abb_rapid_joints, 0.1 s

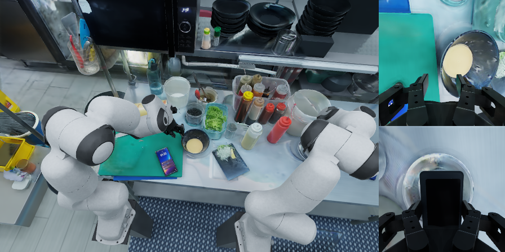R joints -24 22 -18 -116 10 136 7, 449 -749 128, 0 1 -100, -98 17 1, 59. L joints 5 4 -33 -144 -41 153 -37, 420 87 135, 0 -39 -92, 0 -92 39, 44. Camera -157 -13 1165, 53 3 -85, 10 -99 2
T_ROB_R: MoveAbsJ [-24.0,22.4,-18.3,-115.6,10.0,136.2,6.7], vmax, fine, tool0;
T_ROB_R: g_MoveTo 59.2;
T_ROB_L: MoveAbsJ [4.7,4.3,-33.1,-144.2,-41.5,152.9,-36.5], vmax, fine, tool0;
T_ROB_L: g_MoveTo 44.0;

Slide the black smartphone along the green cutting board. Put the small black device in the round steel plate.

T_ROB_R: MoveAbsJ [-23.2,24.7,-18.2,-115.7,11.4,138.4,10.6], vmax, fine, tool0;
T_ROB_R: g_MoveTo 19.2;
T_ROB_L: MoveAbsJ [4.3,7.8,-33.3,-143.5,-40.8,155.8,-36.5], vmax, fine, tool0;
T_ROB_L: g_MoveTo 43.9;
